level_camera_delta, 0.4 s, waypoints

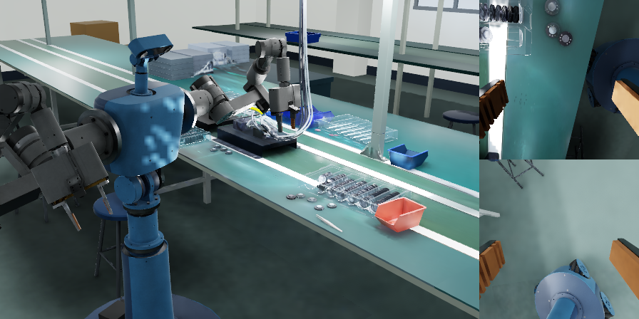R -321 512 1037, 43 87 -24, -87 33 -37, 68. L 174 553 1864, 8 99 -13, -69 -4 -73, 68. Base. Camera 815, 0 34 94, 100 0 0

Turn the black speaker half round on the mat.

R500500500 L522570476503453508500 B500500500
